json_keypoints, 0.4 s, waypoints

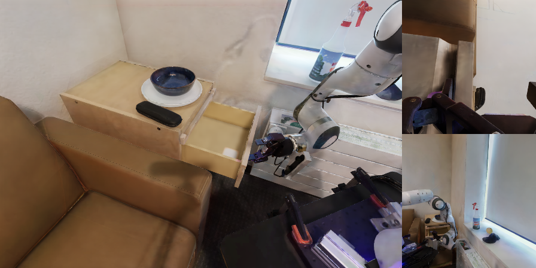R 423 75 -44, 3 99 14, -11 -14 98, 85. Camera 62 418 470, 66 -27 -70, -33 -94 6
{"arm": {"points": [419.9, -44.1, -61.6, 428.9, 82.0, -95.9, 417.0, 67.2, 7.4]}}

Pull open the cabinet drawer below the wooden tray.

{"arm": {"points": [412.8, -53.1, -72.0, 419.3, 73.2, -105.6, 406.9, 57.9, -2.9]}}
